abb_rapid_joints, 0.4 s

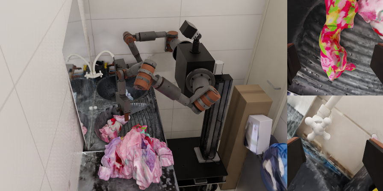R joints 0 85 -86 -113 -12 115 139, 545 -391 89, 95 31 4, 23 -79 57, 61. L joints -41 78 49 -96 -132 64 -85, 445 230 78, -3 16 -99, 33 -93 -16, 72. Camera 454 1498 1103, -9 -82 -56, -99 10 0
T_ROB_R: MoveAbsJ [0.2,85.1,-86.3,-113.4,-11.6,114.8,139.2], vmax, fine, tool0;
T_ROB_R: g_MoveTo 60.8;
T_ROB_L: MoveAbsJ [-40.9,77.6,48.7,-96.5,-131.9,64.2,-84.9], vmax, fine, tool0;
T_ROB_L: g_MoveTo 71.8;

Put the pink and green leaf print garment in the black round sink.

T_ROB_R: g_MoveTo 61.0;
T_ROB_L: MoveAbsJ [-40.1,78.4,48.6,-96.5,-131.9,63.6,-85.9], vmax, fine, tool0;
